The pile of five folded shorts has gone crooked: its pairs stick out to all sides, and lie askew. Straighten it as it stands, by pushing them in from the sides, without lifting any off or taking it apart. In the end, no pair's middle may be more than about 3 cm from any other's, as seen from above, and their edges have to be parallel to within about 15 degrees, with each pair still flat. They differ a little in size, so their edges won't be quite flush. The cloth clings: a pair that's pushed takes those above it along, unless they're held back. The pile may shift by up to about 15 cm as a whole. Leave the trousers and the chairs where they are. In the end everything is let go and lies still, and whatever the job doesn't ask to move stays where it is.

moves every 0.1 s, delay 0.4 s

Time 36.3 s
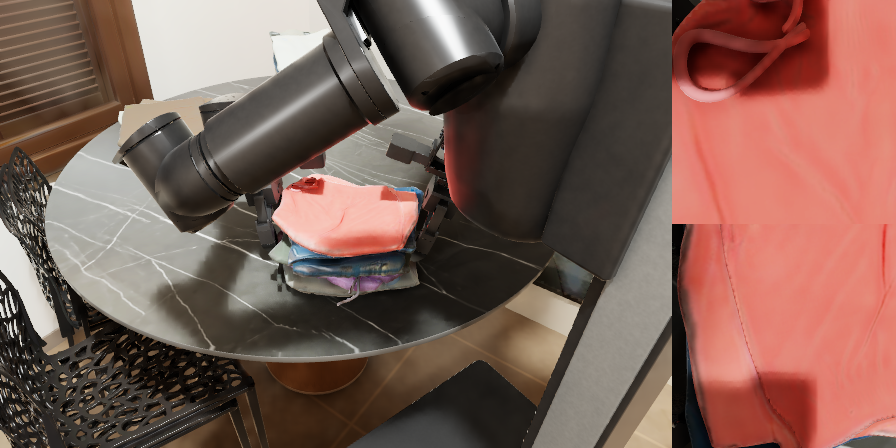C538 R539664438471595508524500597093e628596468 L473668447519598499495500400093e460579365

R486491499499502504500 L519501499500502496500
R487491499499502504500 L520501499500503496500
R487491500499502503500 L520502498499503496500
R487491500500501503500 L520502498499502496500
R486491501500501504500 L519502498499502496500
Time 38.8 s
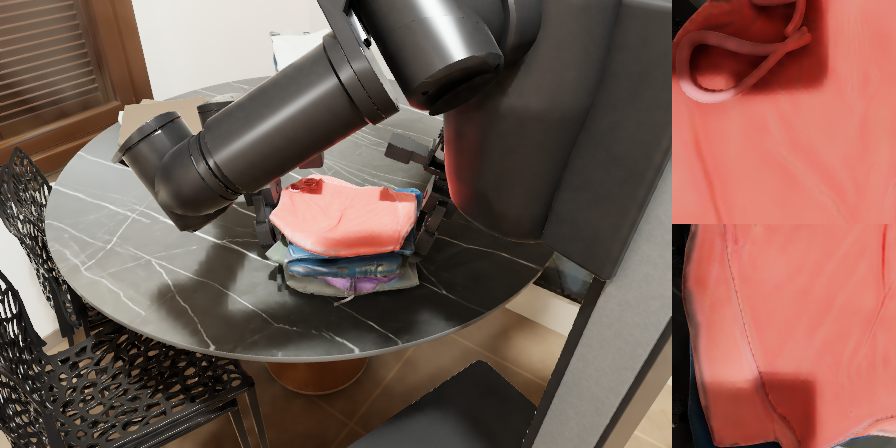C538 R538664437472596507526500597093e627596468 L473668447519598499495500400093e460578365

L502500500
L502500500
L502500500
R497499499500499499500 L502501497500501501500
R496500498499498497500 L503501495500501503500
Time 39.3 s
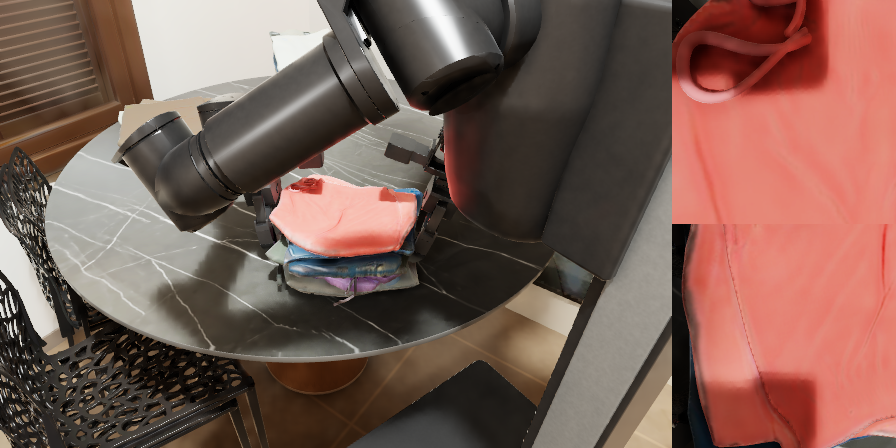C538 R538664437472596507526500597093e627596468 L472668447519598499495500400093e459578365

R495500497499498497500 L503502493500501503500
R494499497499498497500 L505502493500501502500
R493498496499498498500e484495509 L505503493499501502500
R492498497499499499500e486493511 L506503493
R493497498 L507503493499501500500
R492497497499499499500 L508504492499501501500
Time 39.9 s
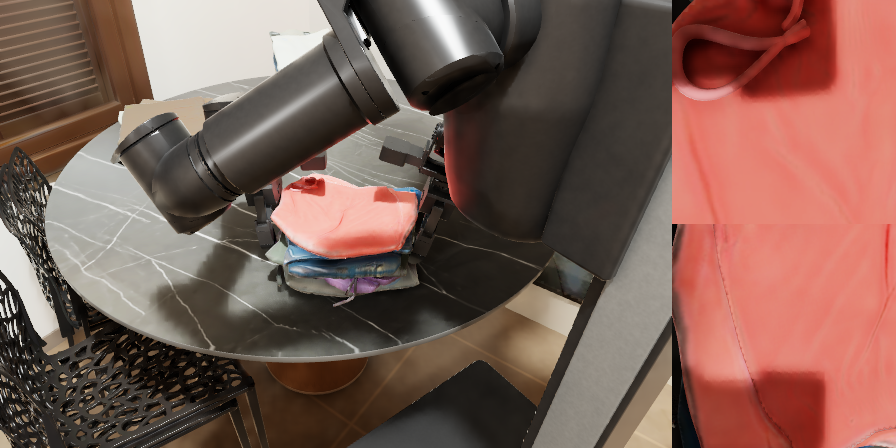C538 R539665436476597506523499597093e623596468 L472668446515599500495501400093e459578364

R491497496498499497500 L508504492
R490497495498498497500e480492510 L509504491499502501500
R489496494499498498500e480490512 L510504492
R489496496499498499500 L512505492499502500500
R489496497499498499500 L513506492499502500500
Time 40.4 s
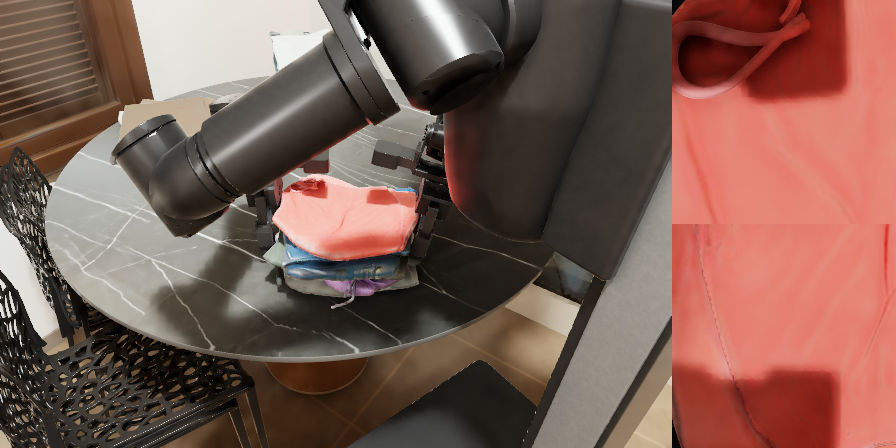C538 R538665436482598505521499598093e618594472 L471668445511599500496501400093e459578362

R487496496499498499500 L514506493
R485495495499498499500e476487511 L516506493498503498500
R484495494499498499500e474484513 L517506494498503498500
R483496494 L518506495499503498500
R482496494 L519506495499504497500
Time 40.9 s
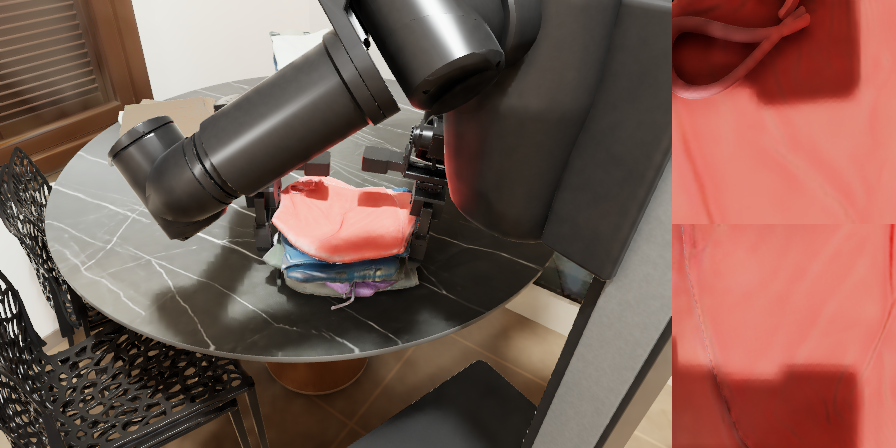C538 R538666435490599503518499598093e611591475 L469667444506600501497501400093e459577360

R482496494 L519506496499504497500
R482496494 L519506496499503497500
R482496494 L519506496499503497500
R482496494 L519506496499503497500
R482496494 L519506496499503497500
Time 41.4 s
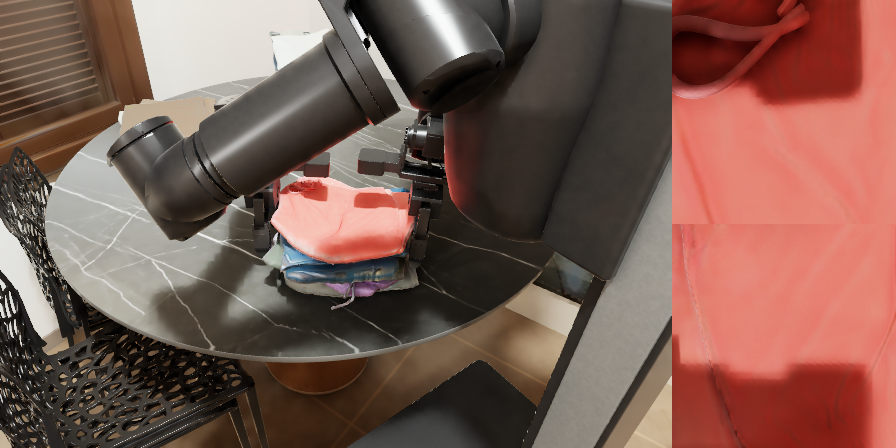C538 R539666435494600502516499599093e606587479 L468667443505600501497501400093e459577360

R482496494 L519506496499503497500
R482496494 L519506496499503497500
R482496494 L519506496499503497500
R482496494 L519506496499503497500
R482496494 L519506496499504497500
R482496494 L520506496499504497500
R500500500500500500500 L500500500500500500500
hold
R502499503 L503501500
R502499503 L503501499
R502499502 L502501499
R501500502
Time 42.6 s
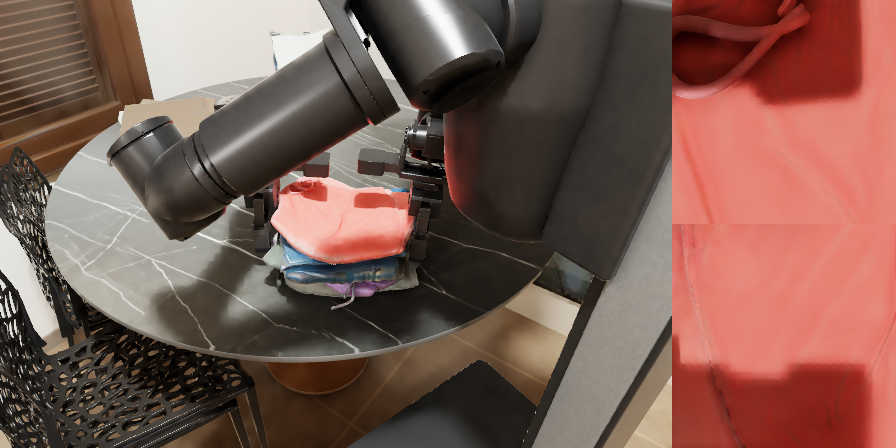C538 R539666435494600502516499599093e606587479 L468667443505600501497501400093e459577360

R501500502
R501500502
R501501502
hold
hold
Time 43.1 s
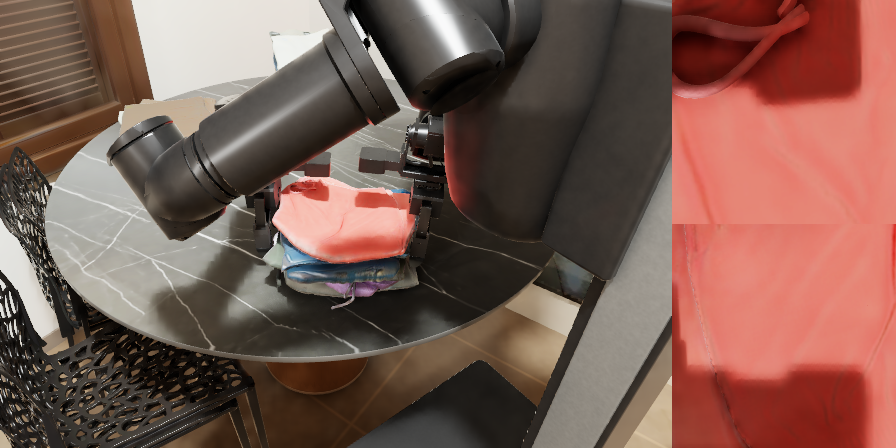C538 R539665435493600502516499599093e607587479 L469667443506600501497501400093e458577360

hold
hold
hold
hold
hold
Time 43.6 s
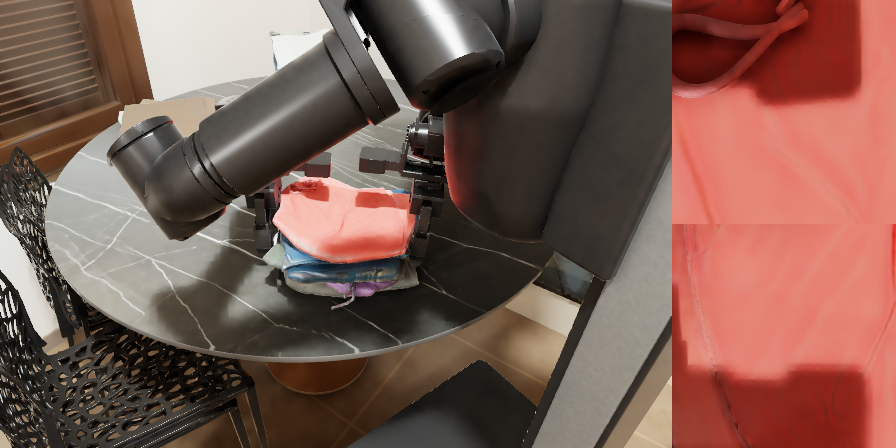C538 R539665435493600502516499599093e607587479 L469667443506600501496501400093e458577360

hold
hold
hold
hold
hold
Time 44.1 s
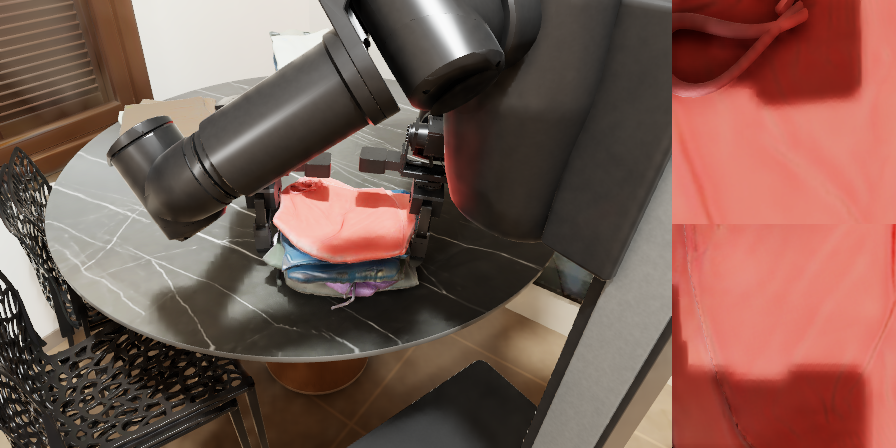C538 R539665435493600502516499599093e607587479 L469667443506600501496501400093e459577360

hold
hold
hold
hold
hold
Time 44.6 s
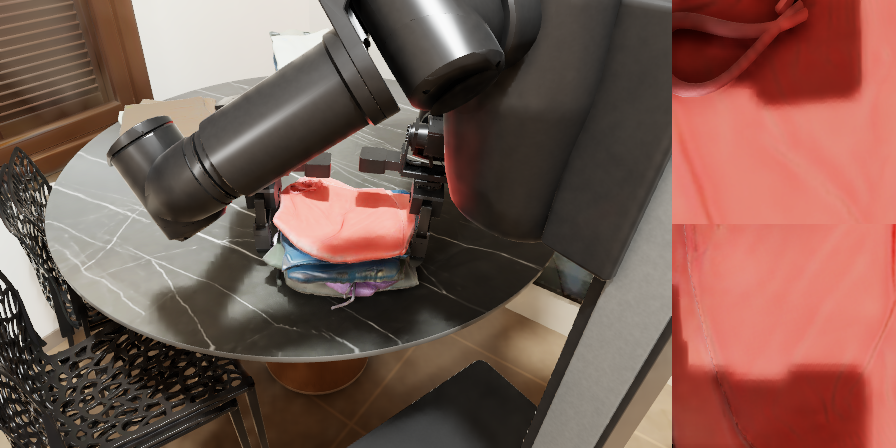C538 R539666435493600502516499599093e607587479 L469667443506600501496501400093e459577360

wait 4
R506499500500499501500 L494500501500500497500
R512499500501498502500 L489500502500500494500
R516499498500497502500 L481497504500499494500
R517500495500496502500e513490510 L479496504500499495500
R517500497500497502500e512488511 L480497504500499495500
R513499499500497501500 L486498504500499496500
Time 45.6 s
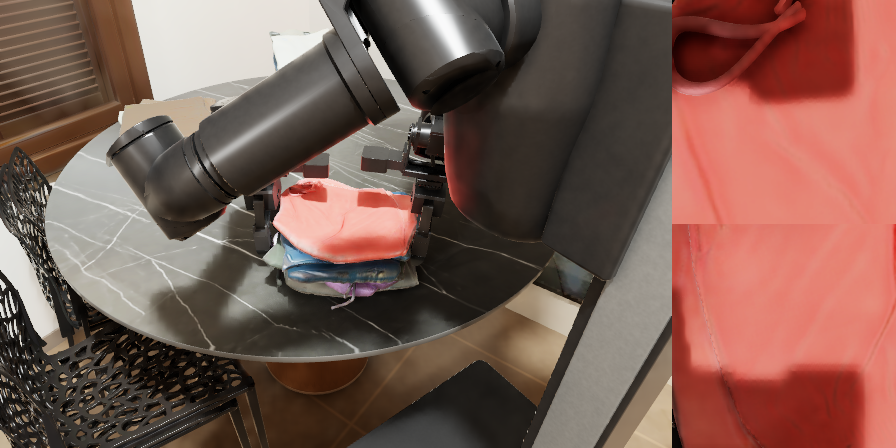C538 R540665436492600503516498599093e609586480 L469668443509600500495500400093e458577360

R508499504499496504500 L490496498502496496500
R505498508498494507500 L495494492503494494500
R507497512498494506500 L494494485502494493500
R505497509498495505500 L495495488502495495500
R504497510498495506500 L494495489502495495500
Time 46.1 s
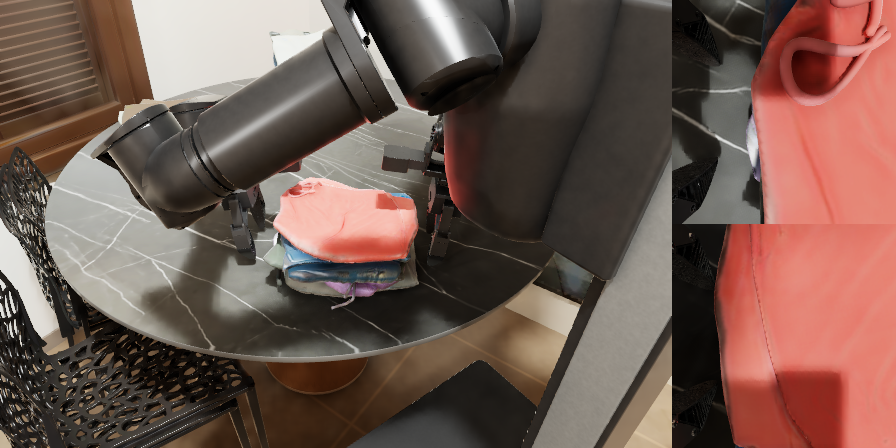C538 R547665436487599503511499599093e616583483 L462668443519598500496501400093e457575362

R505497510498494507500 L497494488502495493500
R506497512498495507500 L494494486502494494500
R505498509498496506500 L494495488502494495500
R505498510498495506500 L496497488502495494500
R505497510497494507500 L496498487503494494500
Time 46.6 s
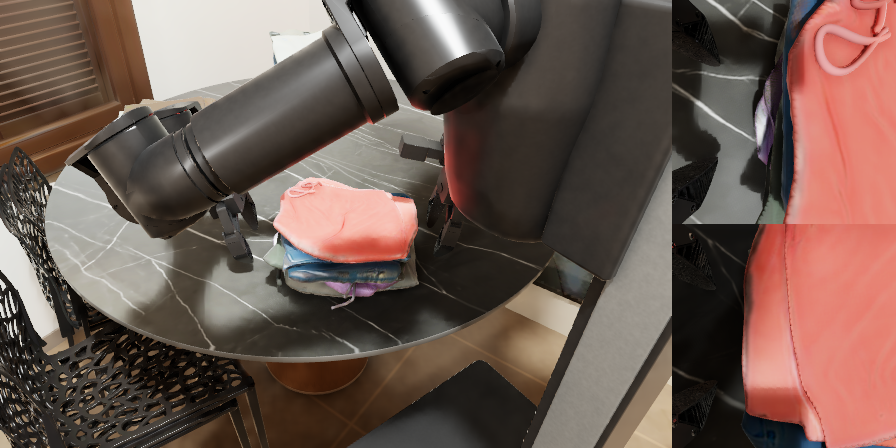C538 R548664442475597497501504600093e627577486 L461665438531595507506505400093e456573354

R506497512498494507500 L494499484502493494500
R506498507498495504500 L495498487501495495500
R505499507498495505500 L495499488502495495500
R503498510498495507500 L496498487503494493500
R508499511497495506500 L494499484502494493500
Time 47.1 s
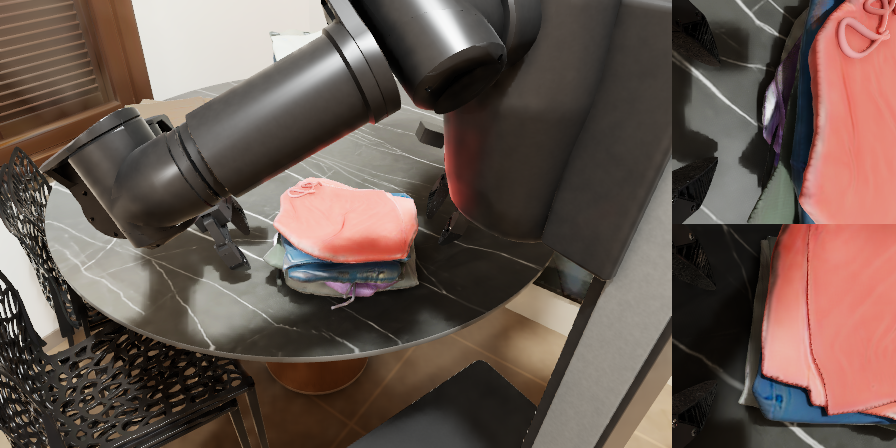C538 R550663448463592490490507599093e640570487 L460663432540590515517508402093e455570347

R506499507498495505500 L495500488501495496500
R506500509498496505500 L496499488501495495500
R504499509497495506500 L497497487502494493500
R507501513498495506500 L494499485502493494500
R506501509498496504500 L496499488501495496500
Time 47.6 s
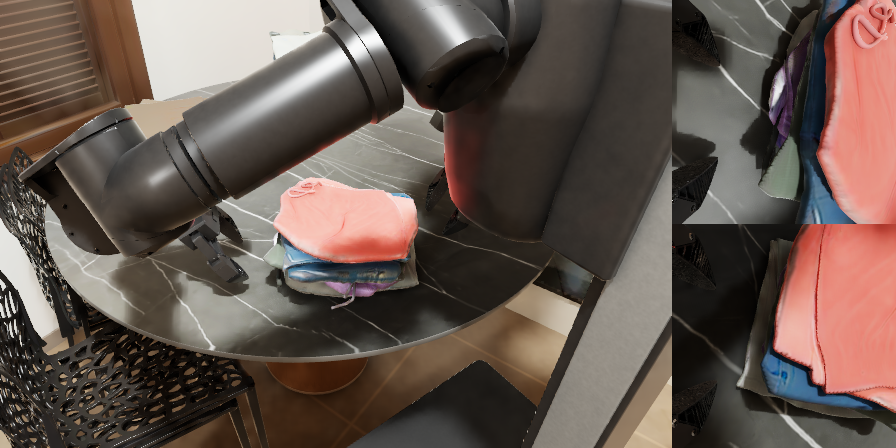C538 R551662453453587482479509597093e650563486 L459663425549584522526510404093e455568341

R507502509498496504500 L497498488501495495500
R504500509497495507500 L497496488503494493500
R507502513497495506500 L495498484502494493500
R506503509498496504500 L496499487501495495500
R505502510498496504500 L497498488501495495500
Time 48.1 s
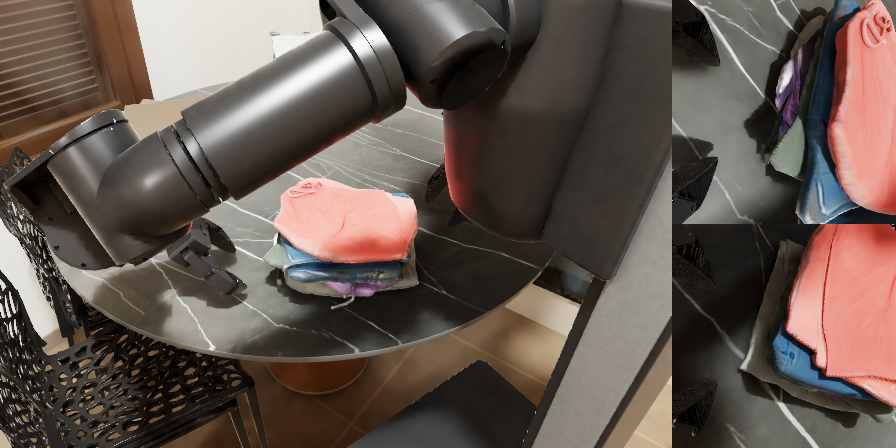C538 R551660459445580475469509595093e656558484 L459662420556578530536510407093e456567337

R504500509497495506500 L498497487502494494500
R505502514497495506500 L497498484502494494500
R505503509497496504500 L497499487502495495500
R503502509498496505500 L497499487501495495500
R502500509498495507500 L499498487502495494500
